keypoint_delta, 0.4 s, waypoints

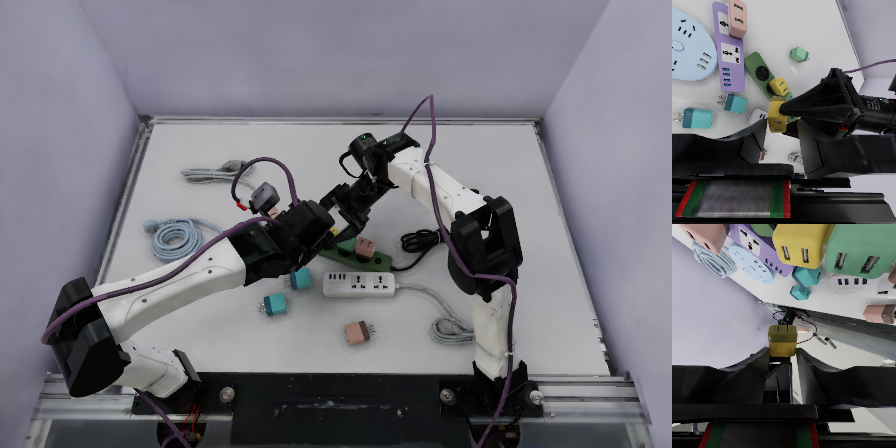R -36 767 446, -67 68 -30, 69 42 -59, 41. L -48 763 432, 8 70 71, 71 -54 45, 52. Camera 934, -1 85 52, 100 1 0

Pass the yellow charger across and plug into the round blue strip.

R499500501529517474473482523 L499509500505501499496503496
